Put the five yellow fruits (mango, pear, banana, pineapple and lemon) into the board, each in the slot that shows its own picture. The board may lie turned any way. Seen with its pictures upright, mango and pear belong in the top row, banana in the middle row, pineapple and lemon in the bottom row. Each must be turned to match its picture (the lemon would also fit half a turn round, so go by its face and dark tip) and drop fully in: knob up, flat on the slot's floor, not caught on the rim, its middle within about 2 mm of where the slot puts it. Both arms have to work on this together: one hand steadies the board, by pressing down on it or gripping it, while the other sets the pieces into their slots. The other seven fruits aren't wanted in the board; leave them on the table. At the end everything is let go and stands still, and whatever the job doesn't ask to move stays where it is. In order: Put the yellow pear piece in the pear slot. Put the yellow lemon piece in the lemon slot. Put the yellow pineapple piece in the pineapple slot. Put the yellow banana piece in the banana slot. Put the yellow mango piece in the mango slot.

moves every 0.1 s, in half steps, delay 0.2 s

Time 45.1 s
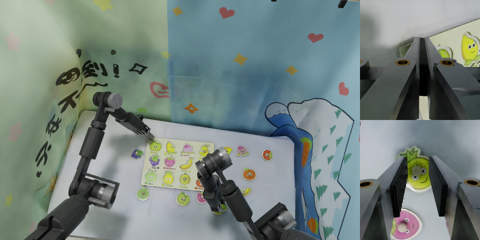C561 R545820330529596492474500403022e573782294 L473826407550587497582452469000e419768331

R504502504502450498500e515512491
R504500504504446496500e517514489
R502500502504442494500e519514489
R500500500502442494500e519514489
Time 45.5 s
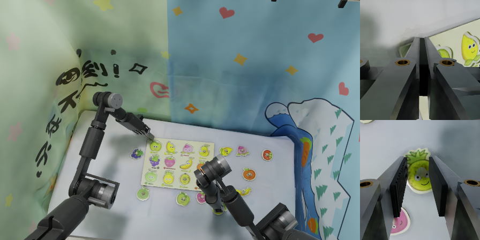C561 R546819331531595505510502401022e576784293 L473826407550587497582452469000e419768331

R500500498502446494500e519512489
R500500496502454494500e517510491
R500500498500466494500e512508493
R500498498500480496500e506504498
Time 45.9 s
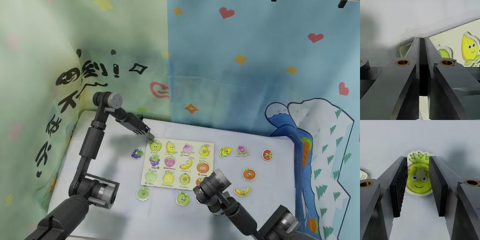C561 R546819331530593519548502412022e579786291 L473826407550587497582452469000e419768331

R498500498500492498500e504502500
hold
hold
hold
